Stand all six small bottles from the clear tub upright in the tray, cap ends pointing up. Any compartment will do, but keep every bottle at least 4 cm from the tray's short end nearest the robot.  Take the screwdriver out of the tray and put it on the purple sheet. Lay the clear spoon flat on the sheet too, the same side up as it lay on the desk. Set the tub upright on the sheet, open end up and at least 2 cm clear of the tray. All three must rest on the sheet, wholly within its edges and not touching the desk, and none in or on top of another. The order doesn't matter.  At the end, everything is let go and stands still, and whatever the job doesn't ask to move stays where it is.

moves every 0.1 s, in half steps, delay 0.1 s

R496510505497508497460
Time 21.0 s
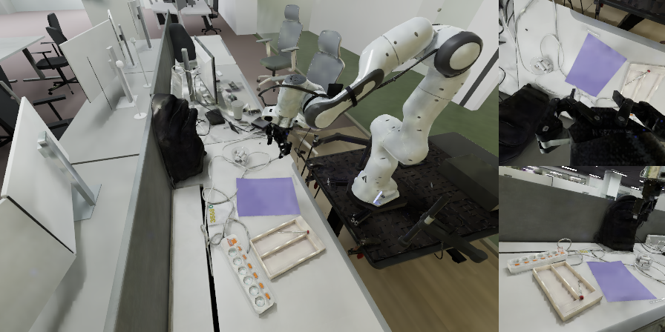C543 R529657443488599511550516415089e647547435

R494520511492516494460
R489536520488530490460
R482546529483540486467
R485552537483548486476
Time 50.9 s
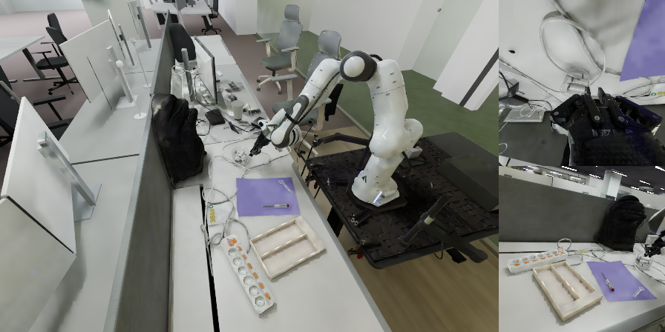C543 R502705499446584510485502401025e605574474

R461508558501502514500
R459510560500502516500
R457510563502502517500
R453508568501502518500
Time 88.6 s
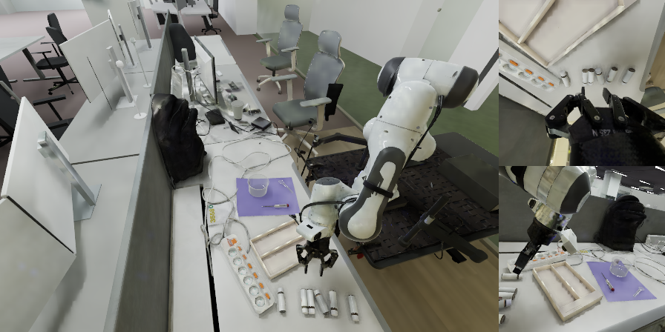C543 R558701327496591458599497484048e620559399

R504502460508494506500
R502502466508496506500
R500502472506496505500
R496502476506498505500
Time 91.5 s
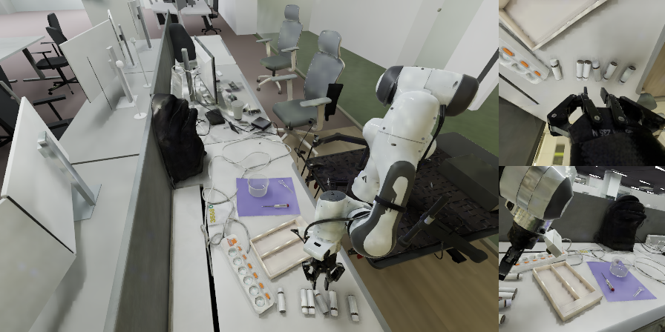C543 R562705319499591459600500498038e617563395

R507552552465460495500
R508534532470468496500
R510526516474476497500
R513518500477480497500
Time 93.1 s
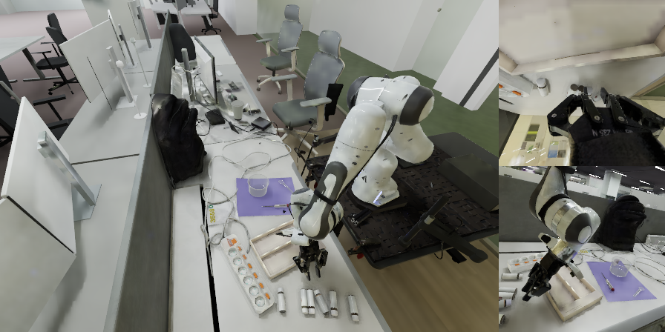C543 R564724333517582445596498527038e600571399

R497486482487500500500
R497486482487500500500
R497488485490500500500
R498492490494500501500
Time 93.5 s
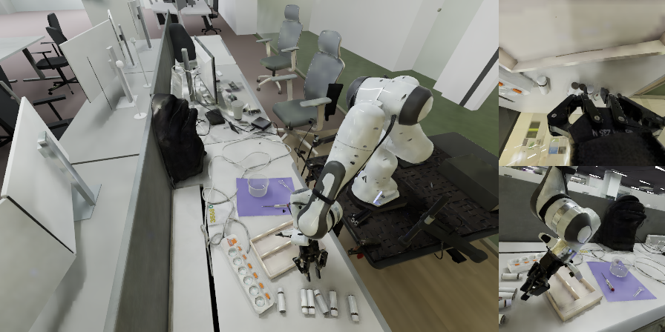C543 R564723331517580443596499527038e599571399

R499496494
R503498497
R504500498
hold
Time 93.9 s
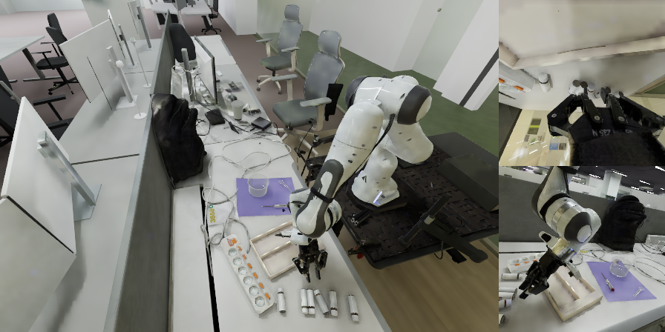C543 R563722330517579441596500527038e599571400

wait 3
R500520503
R500540503
R499550502
R496554502
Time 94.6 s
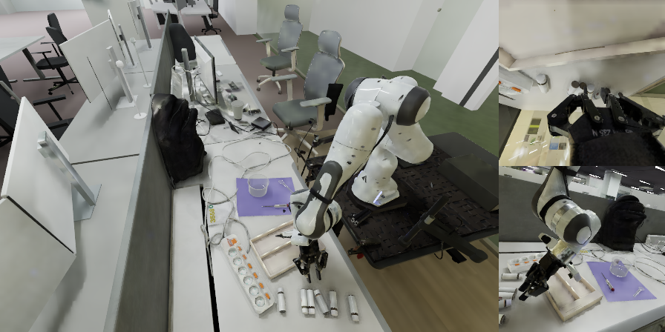C543 R564724330517578440596500527038e598573400

R492540501
R489526501
R490510490
R492502481
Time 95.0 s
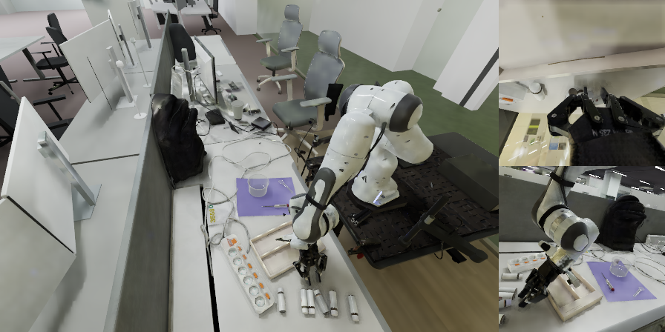C543 R565729330518578440596499528038e595576398

R499500473
R504502467
R506506467506500502500
R506508467506500502500
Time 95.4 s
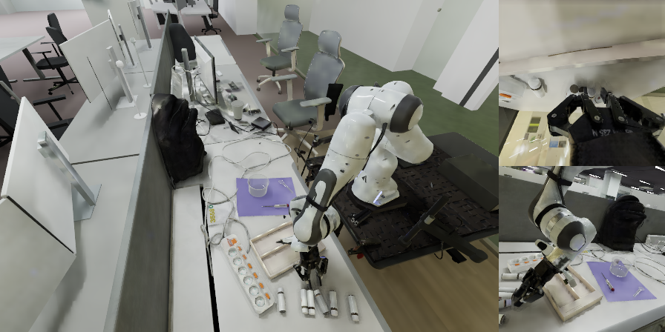C543 R565728326518577439596500528038e595577397

R505510465506502502500
R505510465507502501500
R505510465507504501500
R503510464507504501500
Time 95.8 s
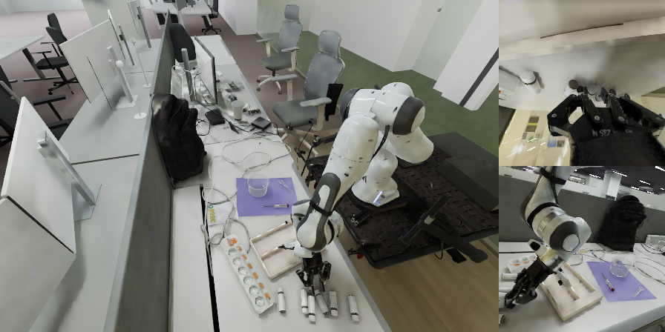C543 R567728321519577439596500529038e595578395

R500512474509504502500
R497516485509504502500
R495518493506504502500
R494520498506504502500
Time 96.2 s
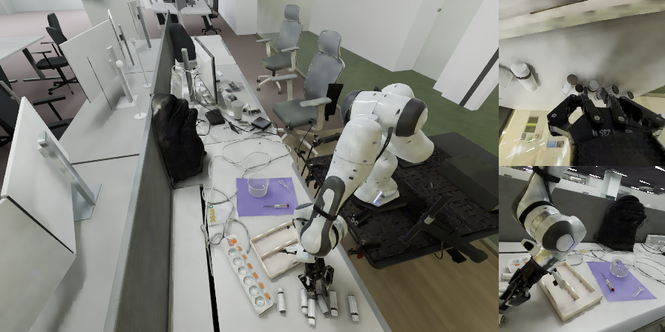C543 R568728317519577439596500530038e596578394

R492520501506504502500
R490518500506504502500
R490518500507504503500
R490518500507502503500
R490518500507502503500
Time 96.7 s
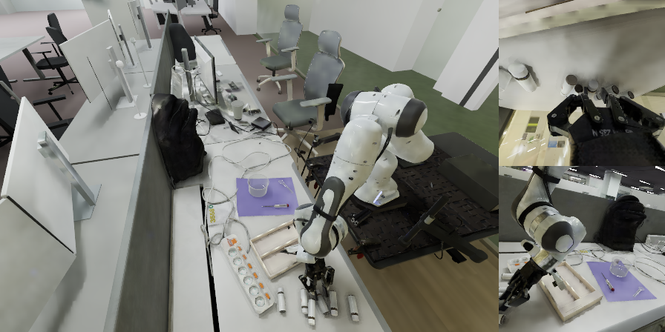C543 R568728317519577439596500529038e596579393

R490516500506502502500
R489516501506502502500
R489516501506502502500
R490516500506502502500
R490516500506502502462
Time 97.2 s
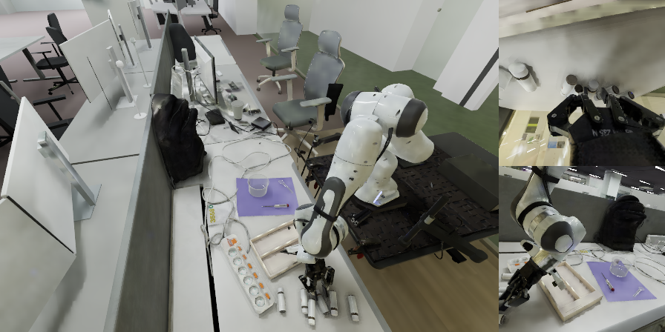C543 R568728317518577439596500529038e596579393

R489516501506502502462
R492516501506502502465
R497510500504502501475
R500502503503502500478
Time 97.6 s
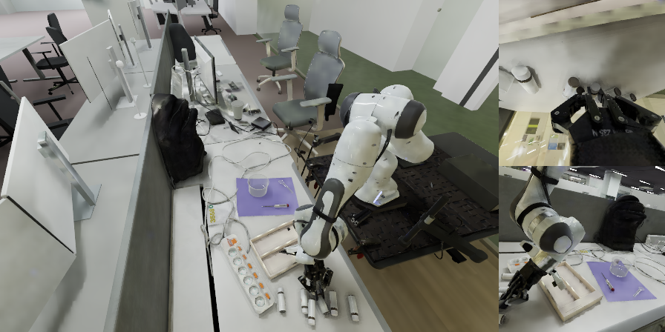C543 R567729317517578440596500528022e595580393

R500502503503502500479
R500502503503502500479
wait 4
R500478503
R500452503
R499416507507500501490
R503380513510498503490
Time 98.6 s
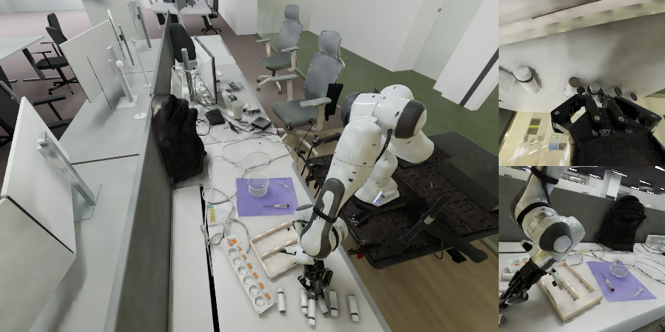C543 R566729317517578440596500527022e596578393

R506376533525498507490
R512388556540498511490
R518416573548498513490
R520440580553500514490
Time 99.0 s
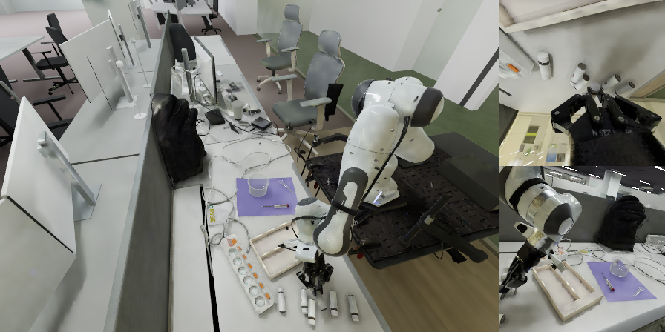C543 R563716318514585450596500527022e604570395

R519458585554500513490
R515468589554502513490
R511472588553504514490
R511472588553504514490
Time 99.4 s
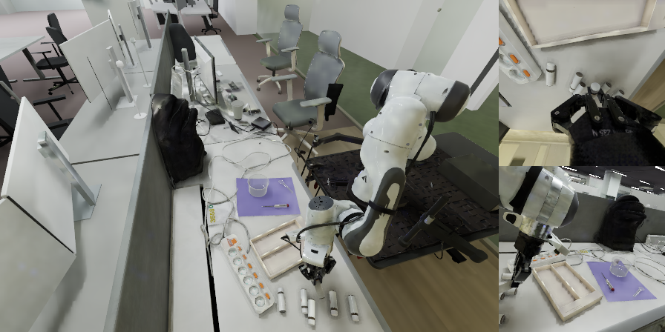C543 R562712326507597475596500529022e615565393

R514470588554504513490
R516468588554504510490
R514468588554504510490
R509468587554506510490
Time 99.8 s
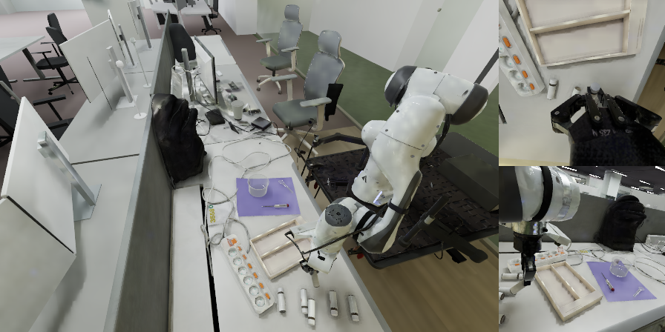C543 R561711334499600498596502529022e622563390

R505468586555506511490
R499468584557506512490
R495472583556506514490
R489476584557506515490
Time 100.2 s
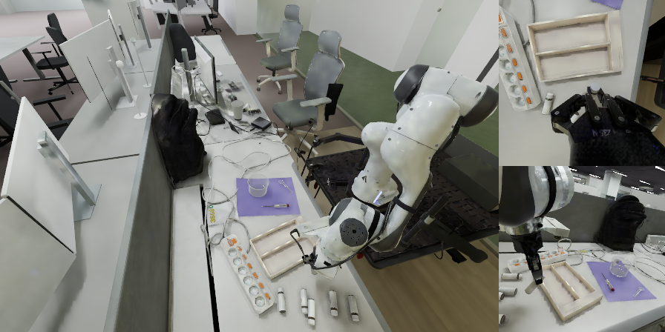C543 R562708345492596526596500528022e627563387

R486478584559504517490
R483478584560504518490
R480478582560504518490
R479478580560504521490
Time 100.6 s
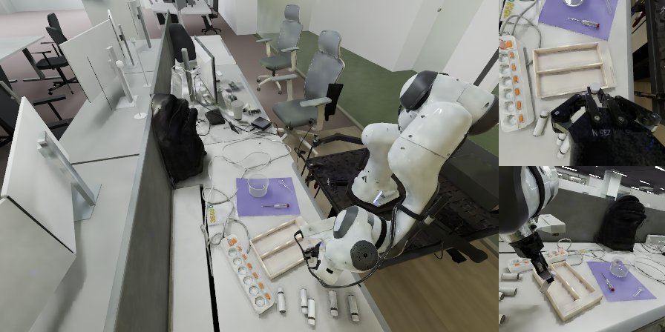C543 R562707354487586550596498528022e630566382

R478492578558504521490
R479504573553504520490
R481502559541504516490
R480506543528504513490
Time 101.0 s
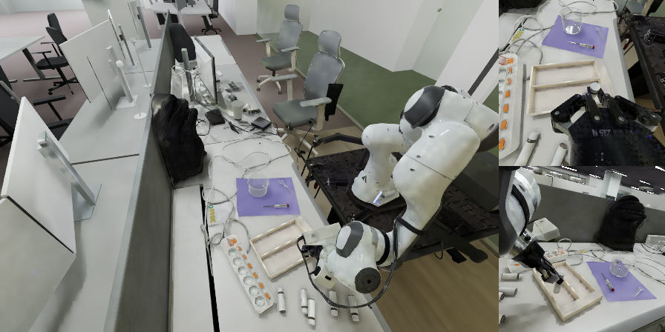C543 R561709362482570569596498527022e631573374

R482504532520502511490
R486500527514502509490
R490496525512504507490
R492494522511504506490
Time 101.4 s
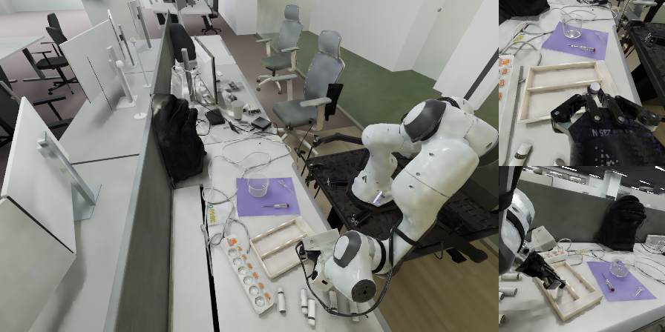C543 R560714364480565573596499527022e631579368

R494490521509504505490
R496492520506504505490
R498494519506504505490
R499498520505504504490
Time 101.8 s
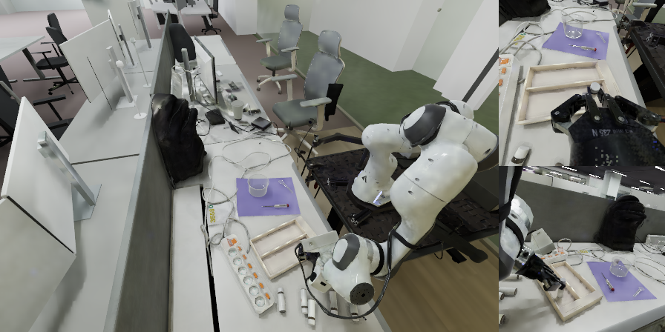C543 R559716364479564574596499527022e631582367

R499496520505504504490
R498492519505504504490
R496490517505504504490
R497488516503504503490
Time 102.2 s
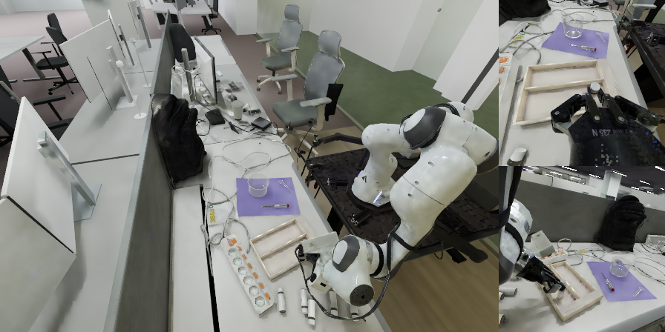C543 R559717365479563575596499528022e631583366

R497486516503504503490
R497486516503504503490
R499486517503504503490
R497486516
R500488513
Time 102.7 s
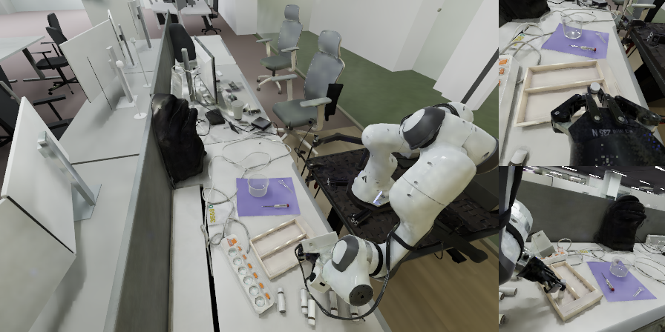C543 R559717365479562575596500527022e630583366

R504488508
R506490502
R508490499
R506492499
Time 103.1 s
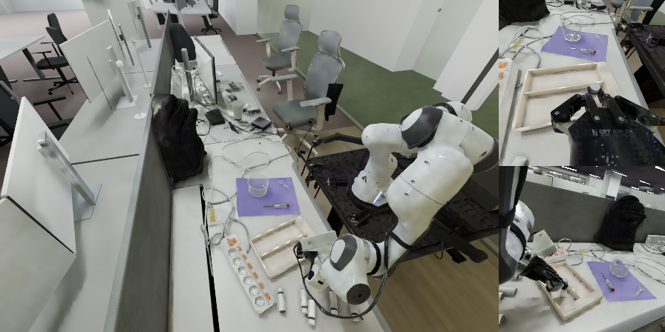C543 R558716367480561576597500526022e630583366

R504496501
R502498504
R503502505
R502502504
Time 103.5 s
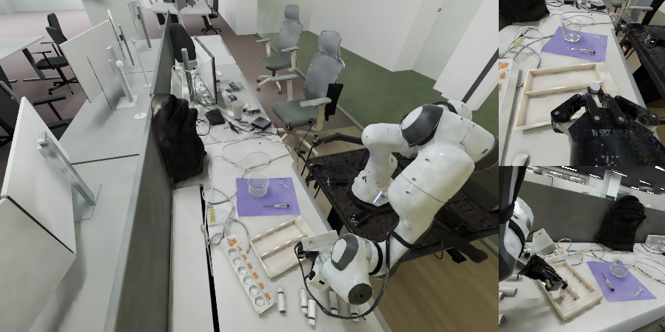C543 R559715366480561576597500526022e630582367

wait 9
R498506499
R498510499
R498514499
R498518499
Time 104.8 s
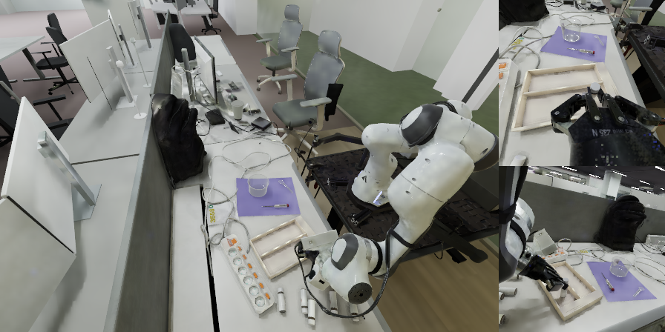C543 R559715367480561576597499526022e630582367

R498518499
R497516500
R497516500502500501525
R497516500502500501525
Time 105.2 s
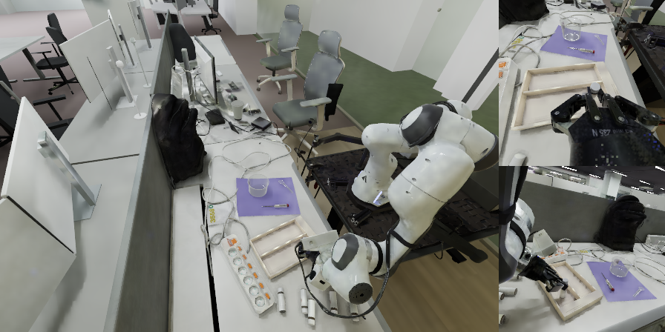C543 R559716367480562576597499526022e630582367

R496516502502500501525
R496514502502500501516
R494514501500500500507
R496510499
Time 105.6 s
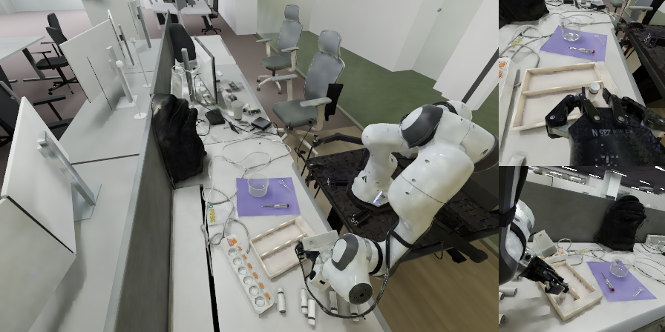C543 R559717367480561576597500526047e630582367

R497506497
R495502496
R497500495
R495500496
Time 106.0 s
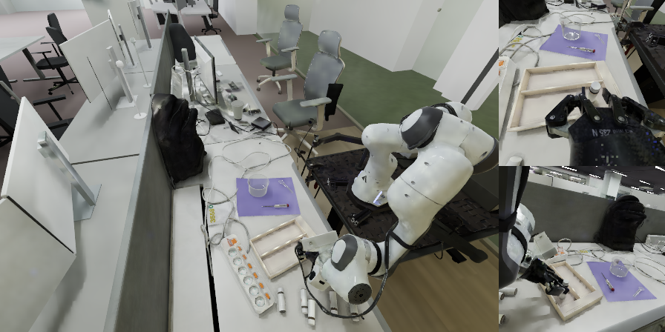C543 R559718367479561576596500526047e630583366

hold
hold
R505484491
R508466481
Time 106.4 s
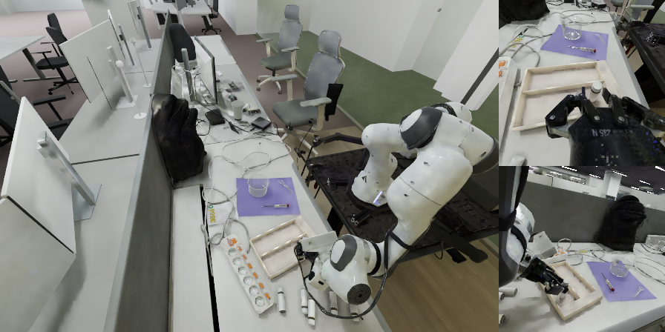C543 R558718367479562576597500526047e629583366

R513440462498502499500
R519416451497502497500
R511424442483504496494
R499442440468506492494
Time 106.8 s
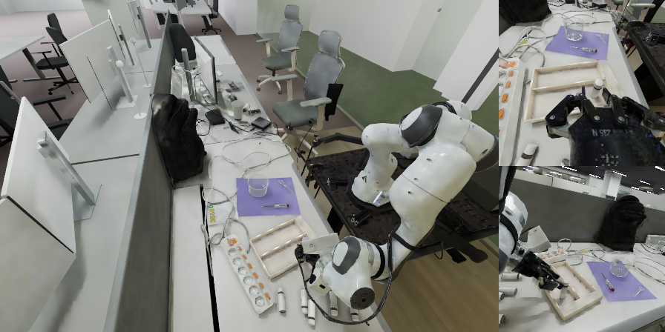C543 R557713361478563574597502526046e629581367

R492468450458508489495
R484490453450508485500
R481504459449508484500
R485510462446508484500
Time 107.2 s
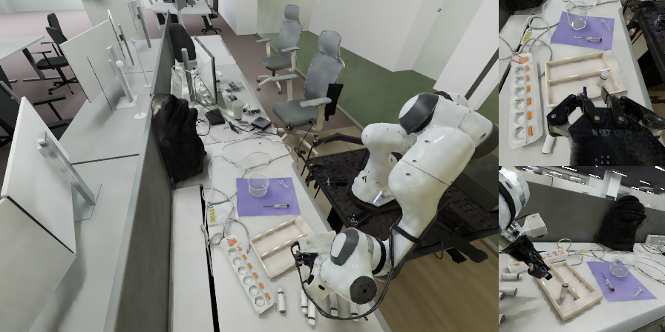C543 R552708351481577561597506523040e627576373

R489512460446508484500
R491510457446506484500
R491508454446506484500
R489506453446506487500
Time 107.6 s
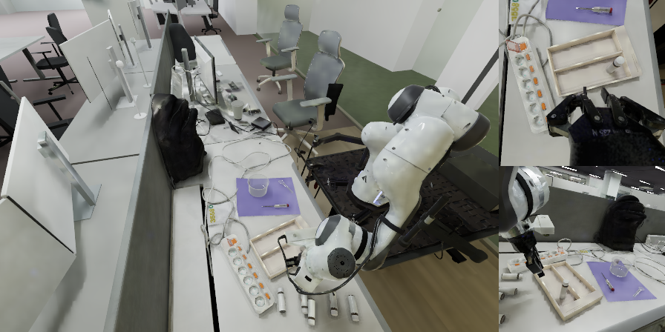C543 R546712344487591539598507516040e621573378

R489504453446504487500
R488504454446504487500
R488504454446504490500
R485502455446504490500
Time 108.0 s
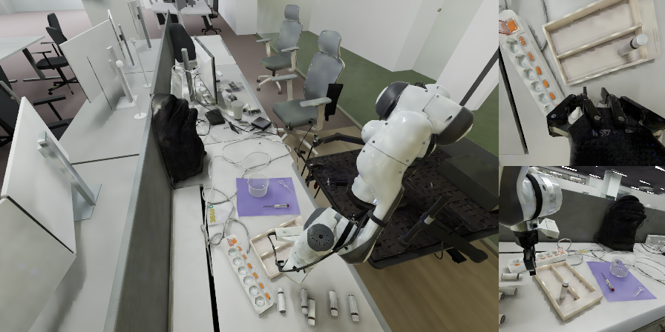C543 R541714337492598517599506511040e615572382

R484502456448504491500
R482504455448504491500
R478508454449504493500
R478514457453502495500
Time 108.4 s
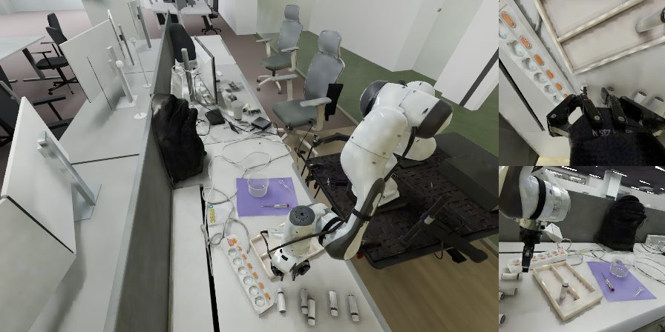C543 R536715328498599486600503505040e605573390

R485516467464500497500
R487524472471500497500
R490526471477498497500
R494528469480498499500
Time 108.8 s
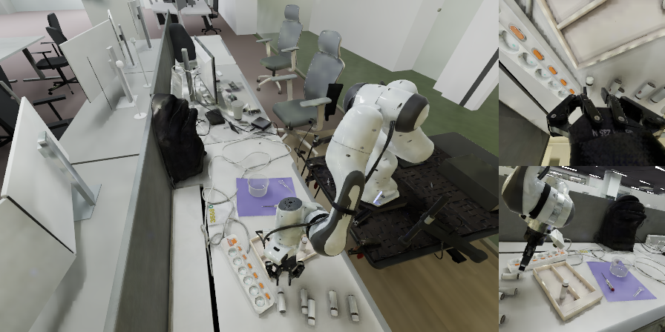C543 R532716324499595468600501501040e597576397

R496526473483498499500
R498524477486498499500
R501526483490498500500
R503526487494498501500
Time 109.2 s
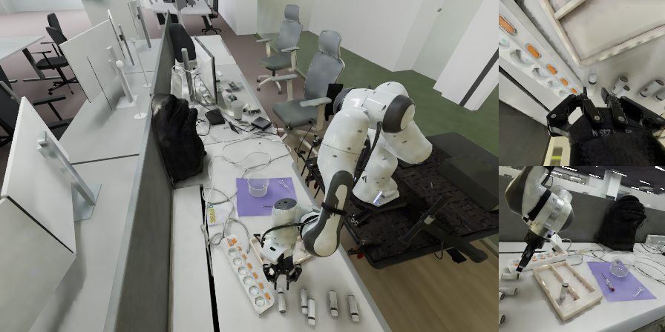C543 R531719322500592460600500501040e591579400

R506528489
R509522489
R509516492
R508510493
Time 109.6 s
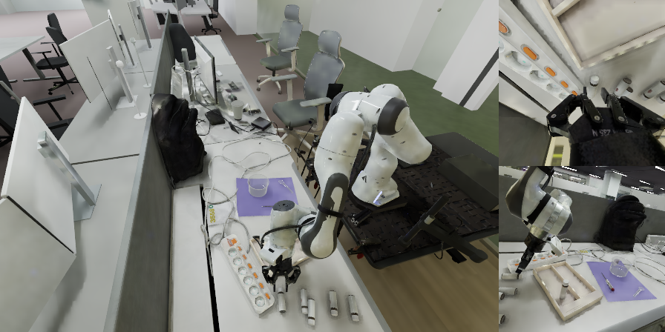C543 R530721321500591459600500500040e589582400

R508508493
R509506495
R509508495
R508508496
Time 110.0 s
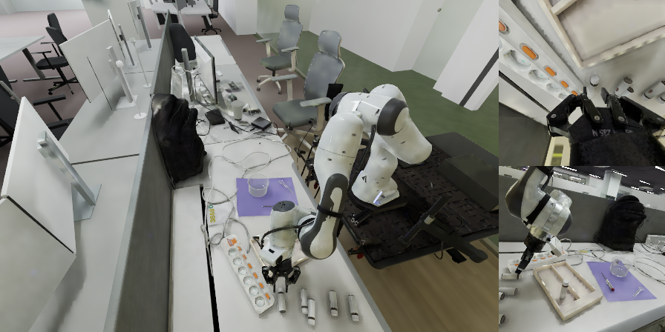C543 R530722321500591459600500500040e589582400

R507506498
R504504498
hold
hold
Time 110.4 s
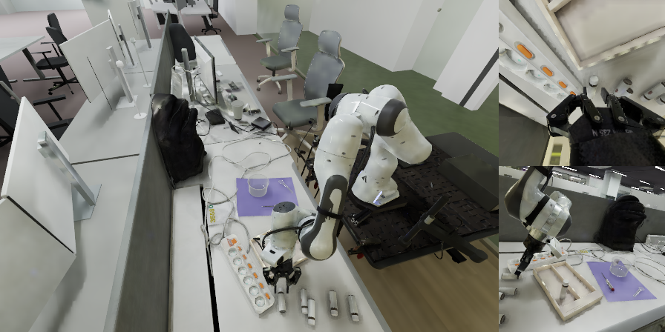C543 R531723320501591458600500501040e589582399

hold
hold
hold
hold
